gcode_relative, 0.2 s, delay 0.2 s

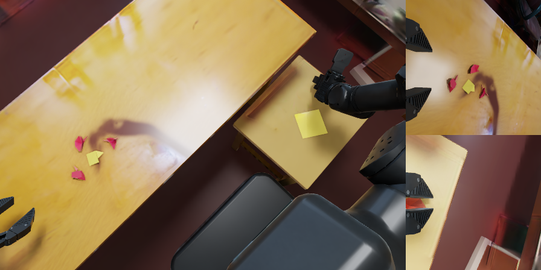R 225 -641 -234, 19 -46 -87, -93 -37 -1, 16. L 505 344 113, 24 -66 -71, -94 -34 0, 56. Camera 198 21 904, 16 -16 -97, -69 -72 0

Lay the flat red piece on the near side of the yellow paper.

T1 G91 G1 X0.3 Y0.0 Z-0.3 A0.0 B0.0 C0.0 S6.7
T2 G91 G1 X0.0 Y0.0 Z0.0 A0.0 B0.0 C0.0 S57.4
